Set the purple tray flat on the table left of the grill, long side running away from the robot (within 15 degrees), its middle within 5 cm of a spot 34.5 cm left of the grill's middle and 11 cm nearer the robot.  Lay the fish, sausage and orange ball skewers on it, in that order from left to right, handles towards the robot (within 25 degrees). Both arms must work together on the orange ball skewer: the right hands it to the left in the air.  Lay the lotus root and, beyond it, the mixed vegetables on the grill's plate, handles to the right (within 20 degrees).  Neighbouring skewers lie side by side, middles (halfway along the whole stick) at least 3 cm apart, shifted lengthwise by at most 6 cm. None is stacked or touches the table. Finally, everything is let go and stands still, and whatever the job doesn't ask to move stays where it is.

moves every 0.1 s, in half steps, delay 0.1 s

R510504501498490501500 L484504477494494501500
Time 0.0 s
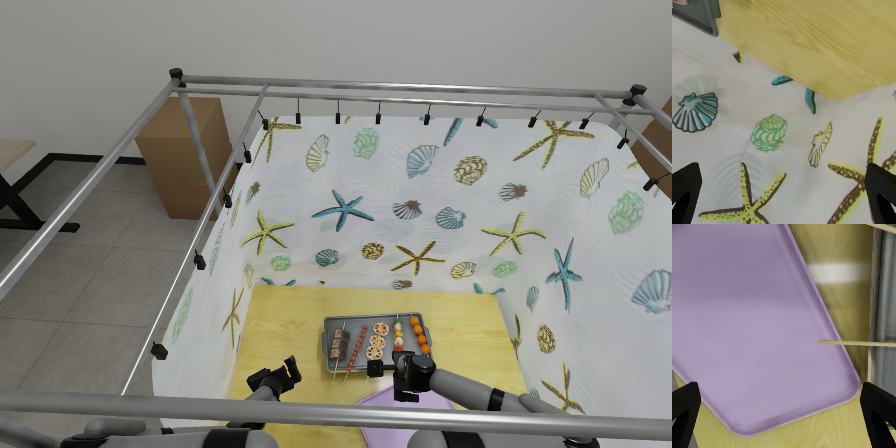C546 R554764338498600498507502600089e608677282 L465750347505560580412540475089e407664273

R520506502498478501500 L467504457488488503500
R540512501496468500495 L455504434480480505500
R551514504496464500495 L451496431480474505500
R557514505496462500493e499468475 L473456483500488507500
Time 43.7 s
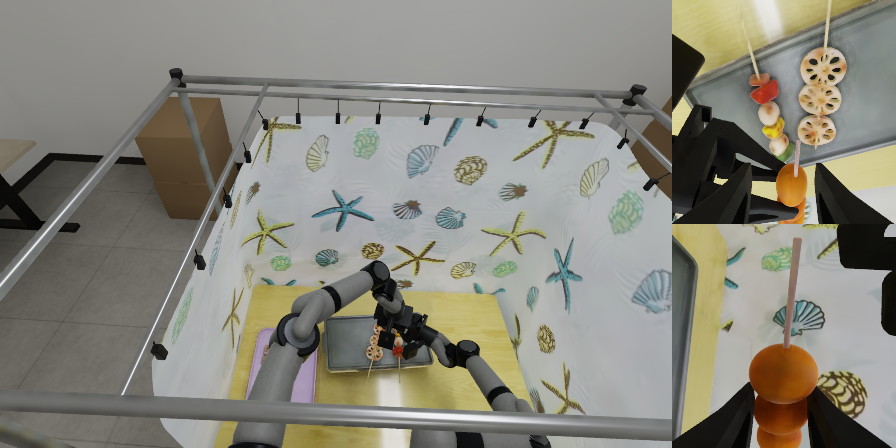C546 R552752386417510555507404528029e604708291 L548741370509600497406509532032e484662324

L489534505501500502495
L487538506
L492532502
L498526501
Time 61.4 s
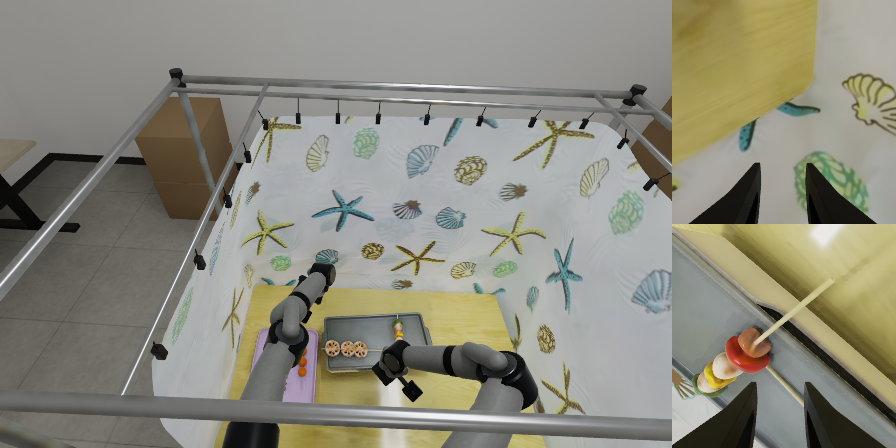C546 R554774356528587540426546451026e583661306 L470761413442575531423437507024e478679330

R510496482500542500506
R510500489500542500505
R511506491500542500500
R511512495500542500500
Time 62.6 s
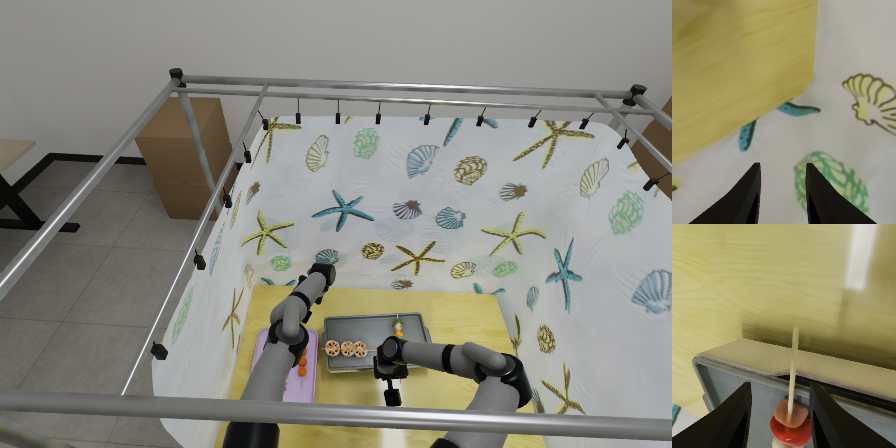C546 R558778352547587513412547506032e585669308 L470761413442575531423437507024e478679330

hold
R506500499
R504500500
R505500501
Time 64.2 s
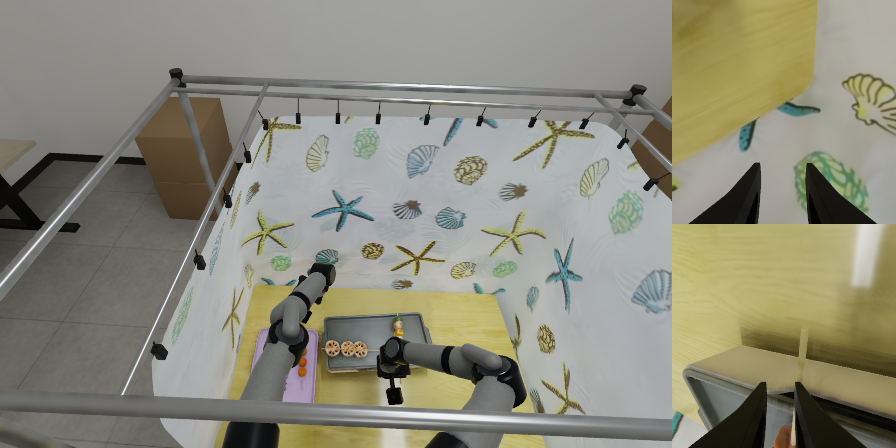C546 R562785355549586513413548509015e585674310 L470761413442575531423437507024e478679330

R502520499
R496512498499498503485
R494506501501498502485
R494502501501500502495
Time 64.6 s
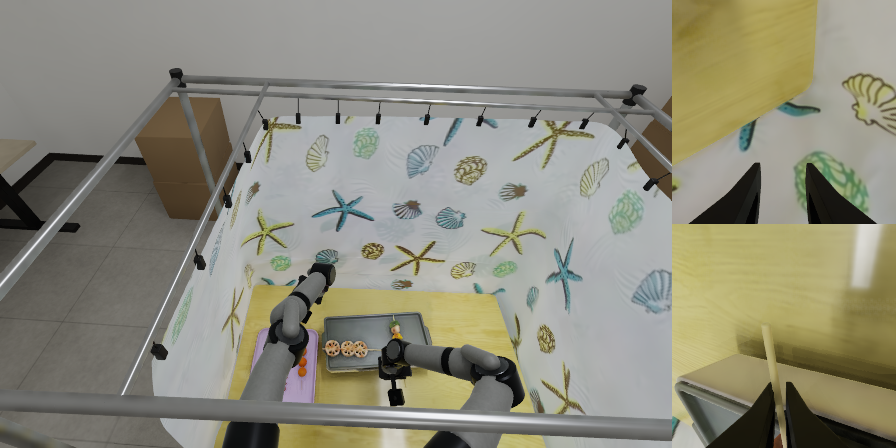C546 R564787355548587513412547508003e585676310 L470761413442575531423437507024e478679330

R493502500
R493502500
R494502501
R494492501
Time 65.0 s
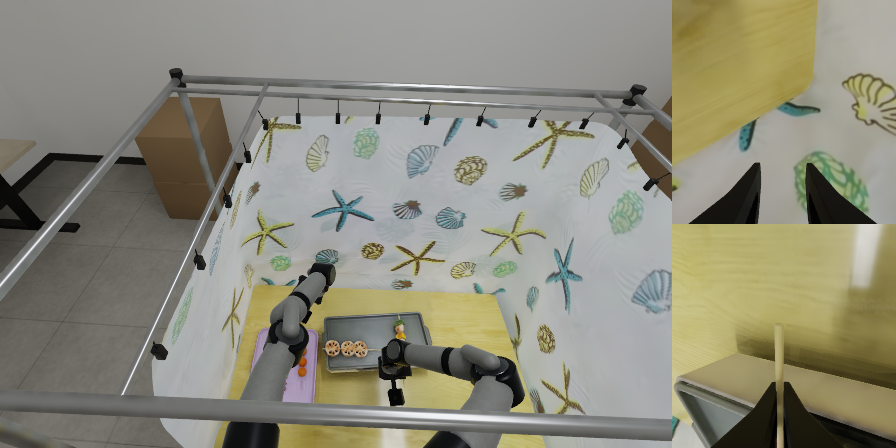C546 R564788355548587513412547508003e585676310 L470761413442575531423437507024e478679330

R496484500
R497468499
R498454501
R504452502
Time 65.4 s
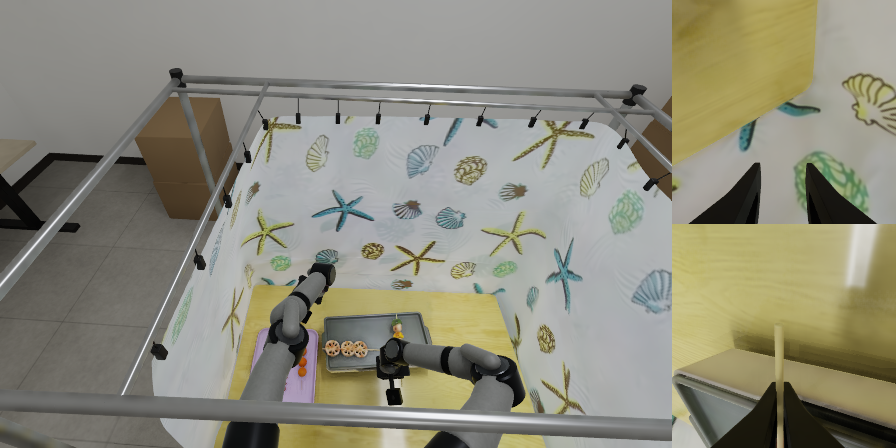C546 R561785355547588513412546507003e585674310 L470761413442575531423437507024e478679330

R509456504
R504468502
R501476502
R503486501
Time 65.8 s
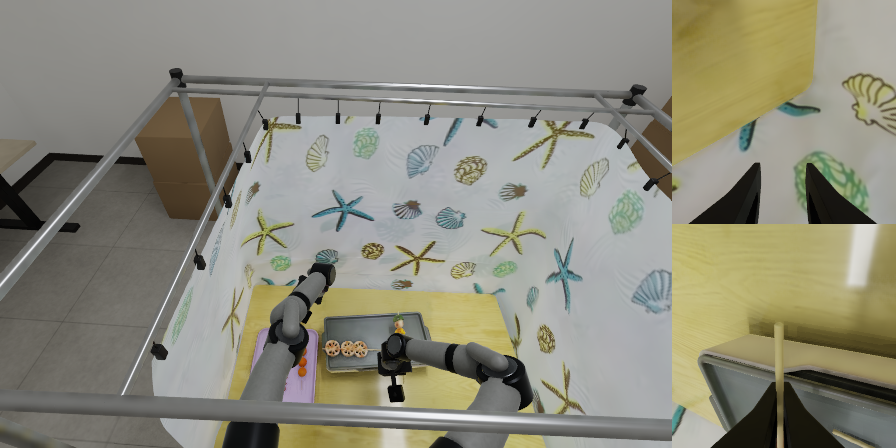C546 R562779355547587513412546508003e586670308 L470761413442575531423437507024e478679330

R503490501
R503494501
R503494501
R503494501
R503494501
R501494502
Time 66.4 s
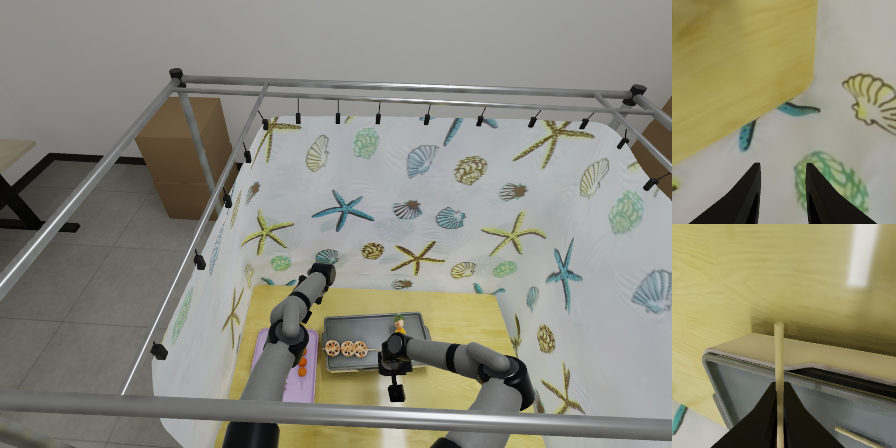C546 R562778355547587513412547508003e586669307 L470761413442575531423437507024e478679330

R501496502
hold
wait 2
R496500509500488500498
R494500518500478500498
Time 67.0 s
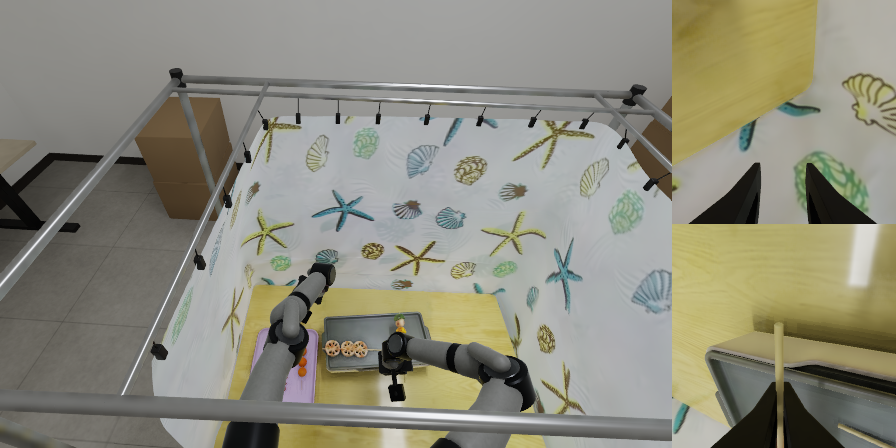C546 R562777355547587513412547507003e586669307 L470761413442575531423437507024e478679330

R492502529500466500498
R494502536500460500498
R488502538500456500498
R488502538500456500498
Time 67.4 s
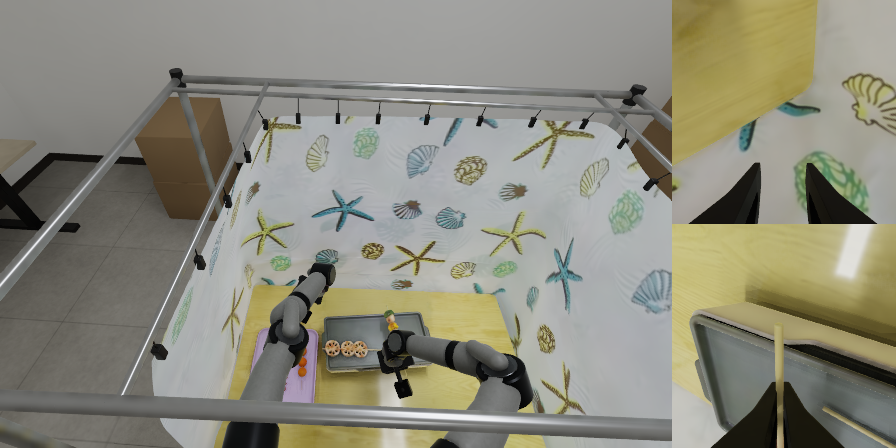C546 R561777360543587524413547486003e585668308 L470761413442575531423437507024e478679330

R489504535499456498498
R490504537499456498498
R487504536499456498498
R489502535500456500498
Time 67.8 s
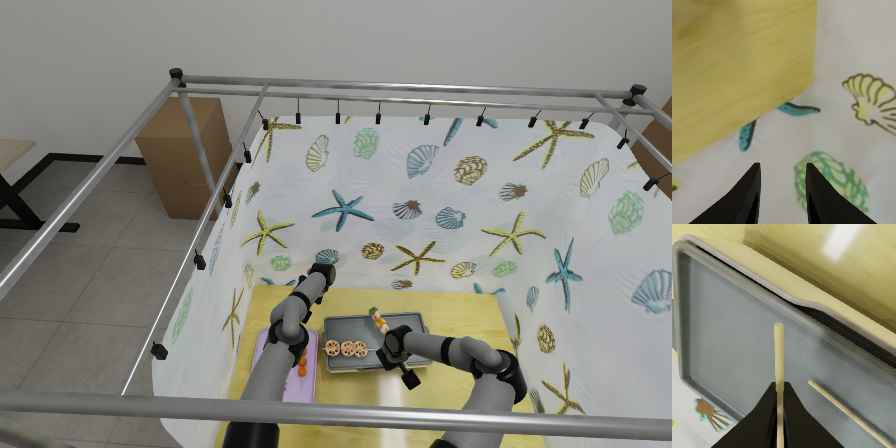C546 R559777368533587537423547457003e582668310 L470761413442575531423437507024e478679330

R489502535500456500498
R490502534499456498498
R489502535499456498498
R486502534499456498498
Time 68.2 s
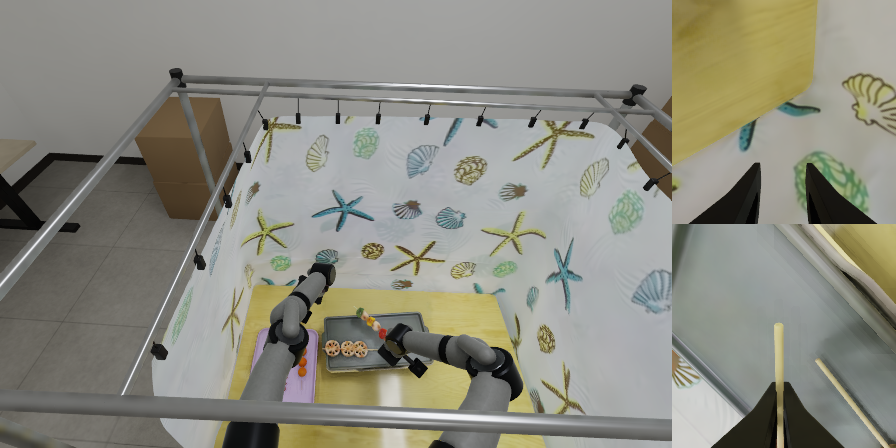C546 R558777375520587544440547435003e580667311 L470761413442575531423437507024e478679330

R485502537500456500498
R487502536500456500498
R486502534500456500498
R486502534499456498498
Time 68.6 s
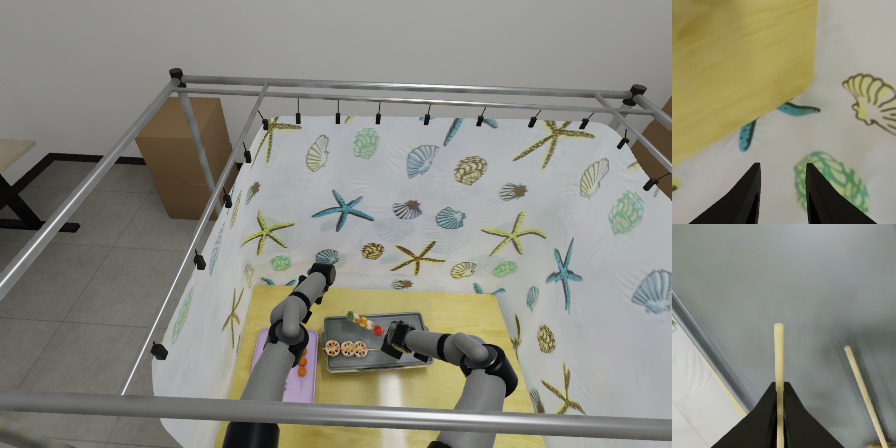C546 R556777381508587548459547422003e578667312 L470761413442575531423437507024e478679330

R485504533499454498498
R485504533497454499498e460500519
R487518524497462499498e457508522
R485522525499468498498
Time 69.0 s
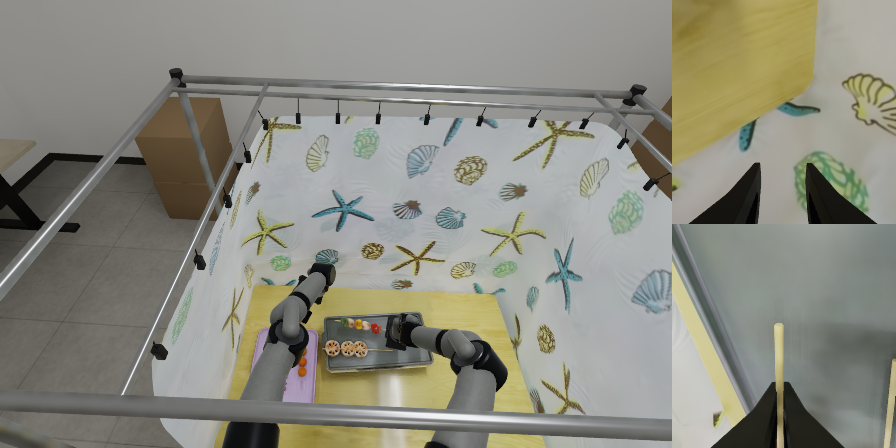C546 R556779388494588548487547413003e573669315 L470761413442575531423437507024e478679330

R479528515498480501498
R490540499497492502498
R492538491e478518514
R494528494e474510511
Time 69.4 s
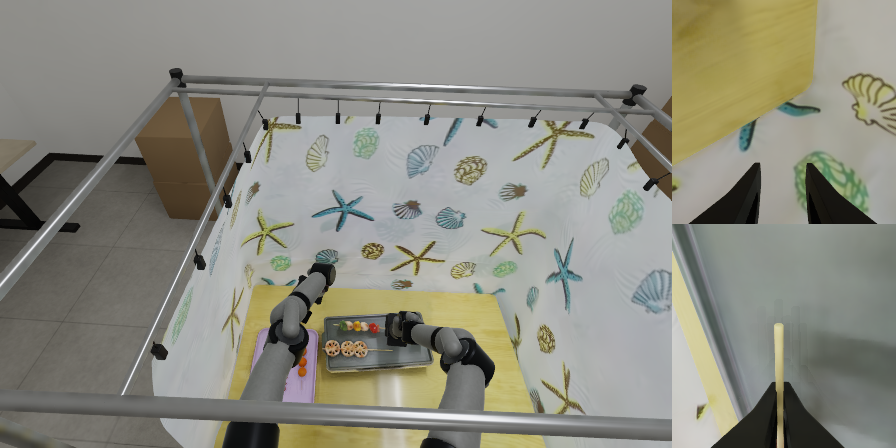C546 R554784390489588547493546412003e570672317 L470761413442575531423437507024e478679330

R491512501
R487500510
R495502503
R495502503
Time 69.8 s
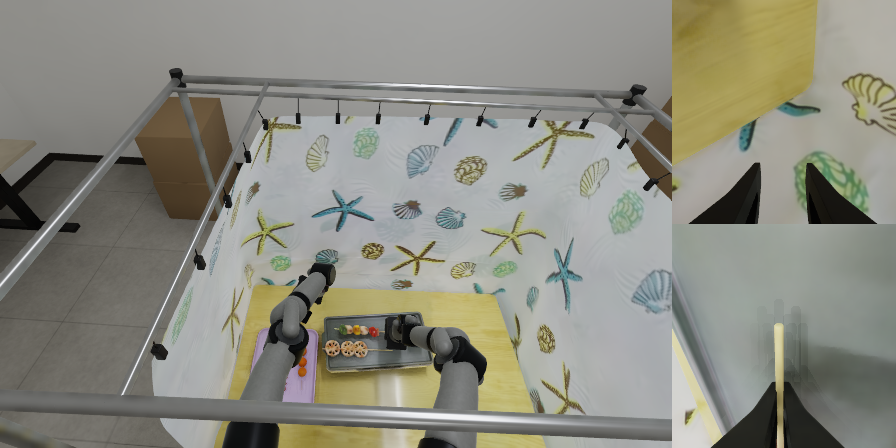C546 R554786390489588546494546411003e568673318 L470761413442575531423437507024e478679330

R494502501500500500514
R494502501500500500511
R496502500500500500509
hold
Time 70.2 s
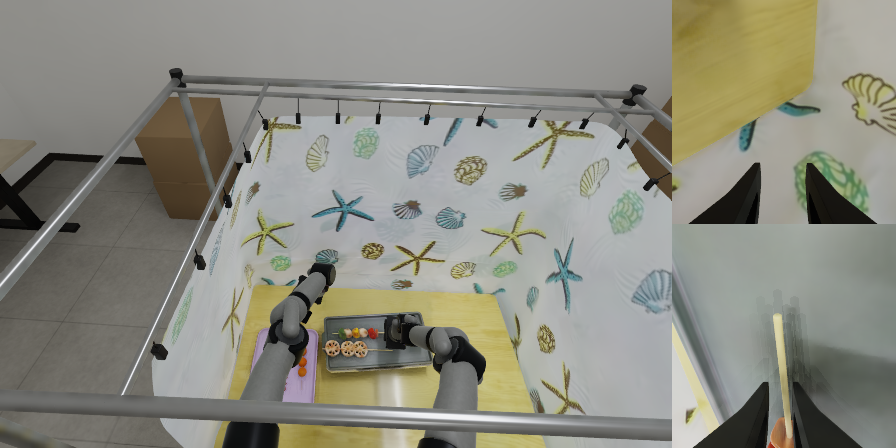C546 R553786390489588547494546411013e567673318 L470761413442575531423437507024e478679330

hold
hold
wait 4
R503478489500500500510
R505454478500500500510
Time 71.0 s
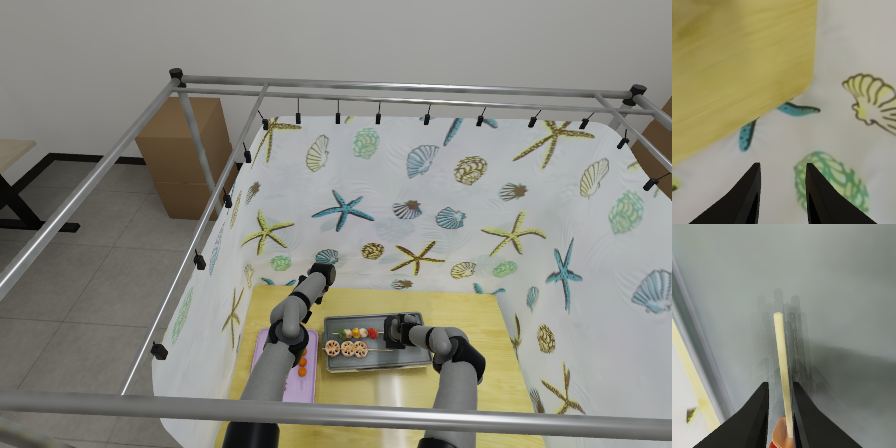C546 R553785390488588547494546412015e567672318 L470761413442575531423437507024e478679330

R508436474502500499517
R525432480502502496512
R522448482501502497512
R513460483500500500507
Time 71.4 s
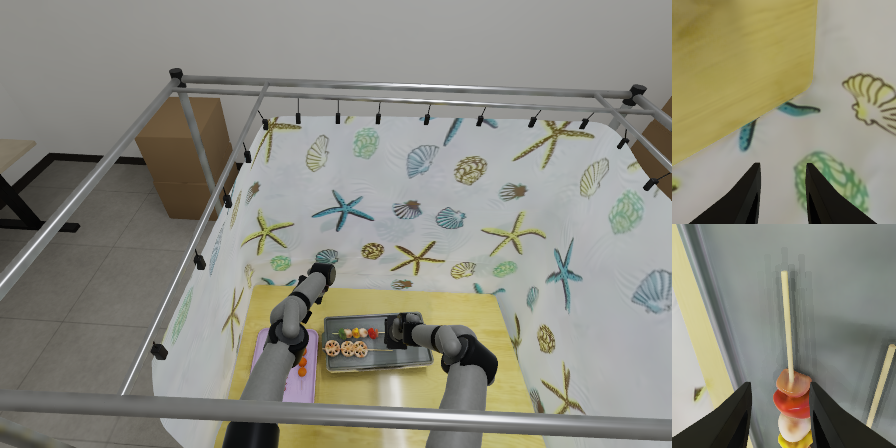C546 R552775386488587547495547412033e569663314 L470761413442575531423437507024e478679330

R511476487499500498505
R512486488
R505494492
R506500491
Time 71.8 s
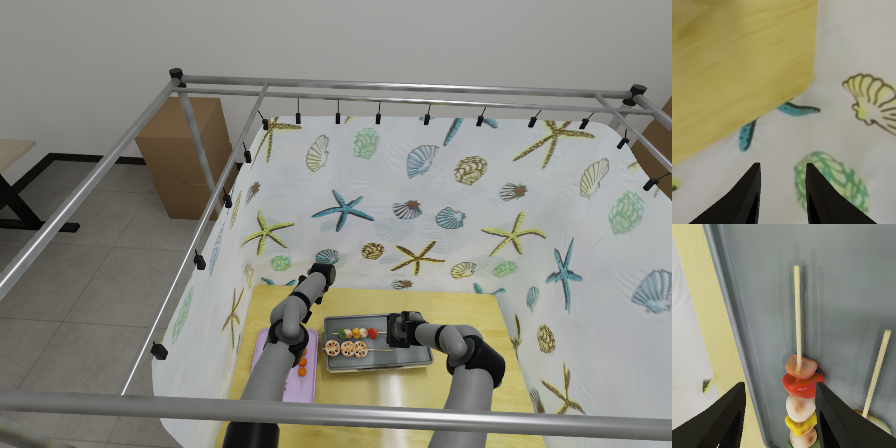C546 R553770385488587548496548412039e569659312 L470761413442575531423437507024e478679330

R508500493
R506502491
R508500493
R506500494
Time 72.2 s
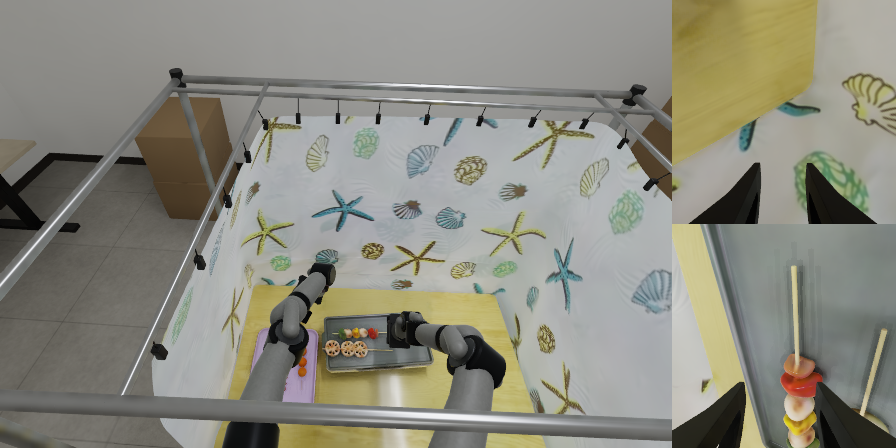C546 R553770384488587548496547412039e569659312 L470761413442575531423437507024e478679330

hold
hold
hold
hold
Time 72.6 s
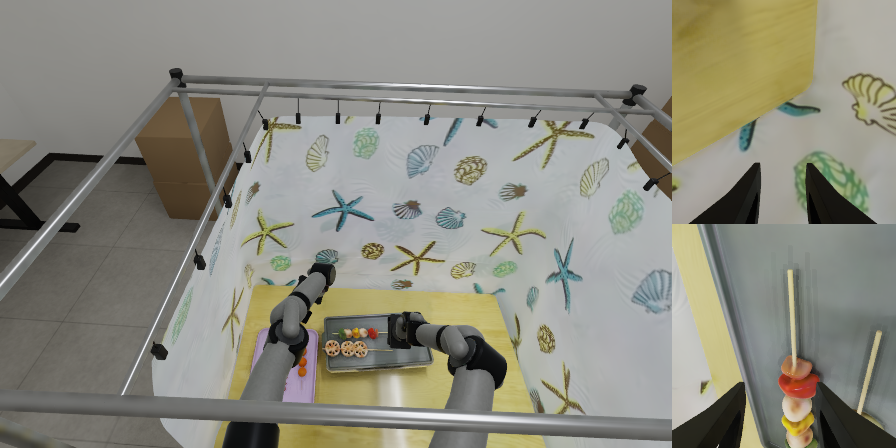C546 R554770384488587547495547412039e570658311 L470761413442575531423437507024e478679330

hold
hold
hold
hold
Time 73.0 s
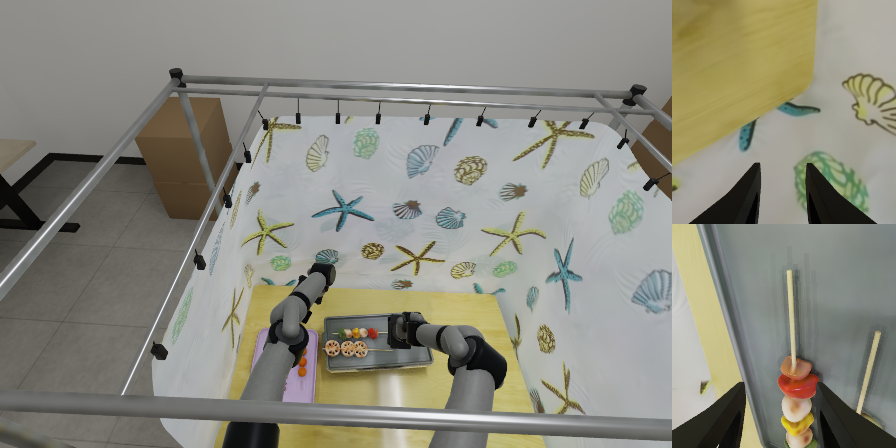C546 R554770383488587547495547412039e570658311 L470761413442575531423437507024e478679330

hold
hold
hold
hold
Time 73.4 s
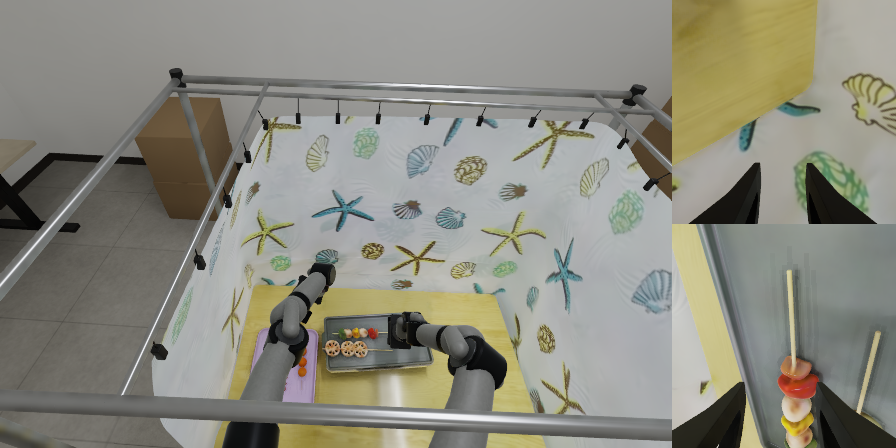C546 R554770383488587547495547412039e570658311 L470761413442575531423437507024e478679330

hold
hold
hold
hold
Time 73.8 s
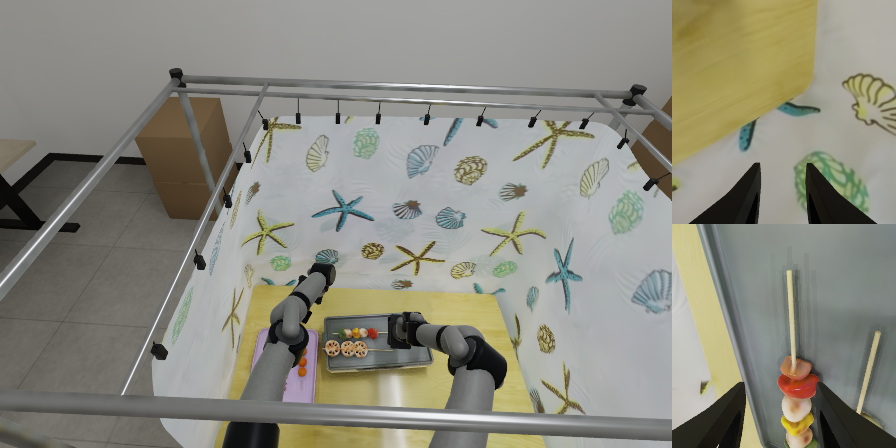C546 R554770383488587547495547412039e570658311 L470761413442575531423437507024e478679330

done
